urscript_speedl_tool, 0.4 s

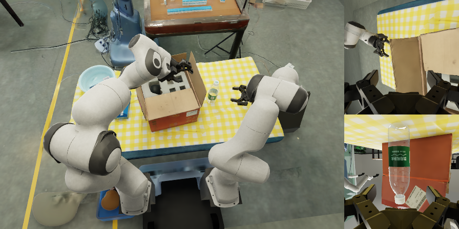R 371 1042 711, -95 13 27, -28 -3 -96, 85. L 52 784 644, 63 77 9, -77 64 -7, 85. Camera 1192, -1 88 48, 100 1 0

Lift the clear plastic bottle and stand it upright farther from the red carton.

speedl(in_tool([0.035, 0.000, 0.042, 0.00, -0.12, -0.01]), a=5) # right
rq_move(0) # right
speedl(in_tool([0.000, 0.000, 0.000, 0.00, 0.00, 0.00]), a=5) # left
rq_move(0) # left
